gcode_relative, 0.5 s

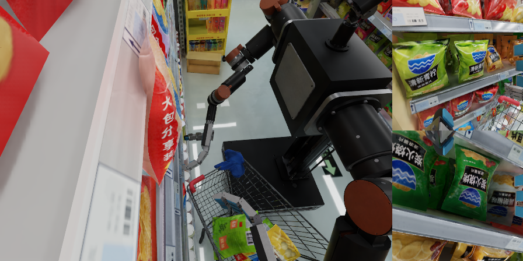R 492 -26 -379, 97 -22 -13, -24 -93 -26, 141, tips -101 -34 150, -162 -199 128, -135 -220 124, -106 -237 123. L 389 483 -137, 92 1 -38, 15 -93 33, 144, tips -105 35 147, -157 205 127, -127 222 126, -95 234 127. Camera 484 542 583, -5 -56 -83, -100 9 0

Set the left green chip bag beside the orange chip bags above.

T1 G91 G1 X25.4 Y0.8 Z-2.5 A-0.4 B-2.2 C-2.7 S141.5
T1 M100 (thumb) -0.9 -0.1 0.0
